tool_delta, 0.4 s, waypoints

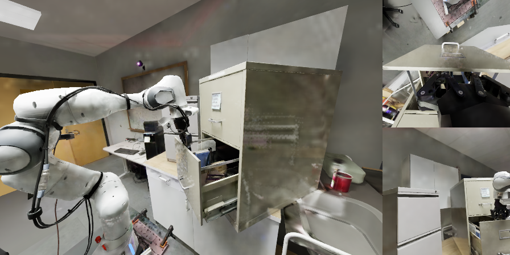R -32 241 581, 14 99 7, -38 -1 92, 50. Camera 651, -1 23 97, 100 5 0

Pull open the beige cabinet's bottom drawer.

R585502493500503501501
